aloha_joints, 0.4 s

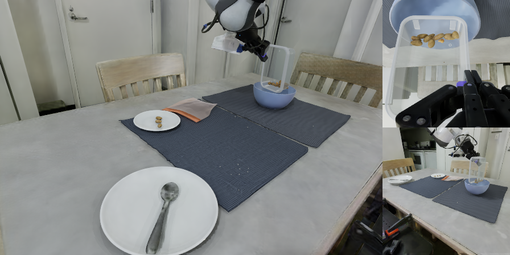R joints 18 48 -32 -85 -29 117 111, 662 -243 173, -18 -72 -66, 97 -22 -3, 4. Camera 194 504 324, 66 -59 -47, -65 -76 5
[0.315, 0.840, -0.556, -1.489, -0.502, 2.048, 1.934, 0.05]

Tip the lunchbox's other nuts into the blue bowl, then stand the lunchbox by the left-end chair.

[0.411, 1.038, -0.621, -1.352, -0.598, 1.915, 2.077, 0.00]
